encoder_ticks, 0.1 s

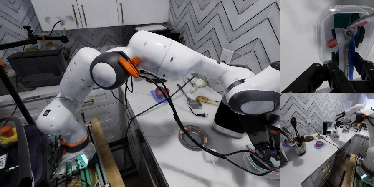R joints -33 37 -11 -74 10 131 -6, 629 -528 115, 27 -22 -94, 63 77 0, 35. Camera 81 -556 572, 38 73 -57, 88 -47 -2
1677,2466,1925,1210,2160,3543,1979,35

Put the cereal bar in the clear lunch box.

1674,2488,1931,1202,2165,3569,1970,0
